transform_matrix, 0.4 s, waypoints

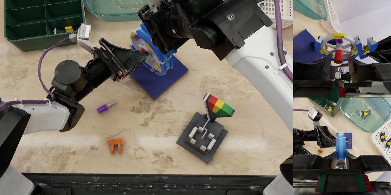R 346 -21 270, 49 45 -75, 68 -73 0, 30. L 351 25 163, 68 -73 0, -21 -20 96, 54. Camera -2 -2 848, 33 1 -94, 1 -100 -1
right matrix: 0.544 0.682 0.488 0.346 0.510 -0.731 0.454 -0.021 0.666 0.002 -0.746 0.270; gripper: 0.030
left matrix: 0.703 -0.211 0.679 0.351 0.649 -0.200 -0.734 0.025 0.291 0.957 -0.004 0.163; gripper: 0.054

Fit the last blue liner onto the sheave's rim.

right matrix: 0.545 0.682 0.488 0.346 0.510 -0.731 0.453 -0.021 0.666 0.002 -0.746 0.270; gripper: 0.016
left matrix: 0.703 -0.216 0.678 0.351 0.643 -0.215 -0.735 0.024 0.305 0.952 -0.012 0.160
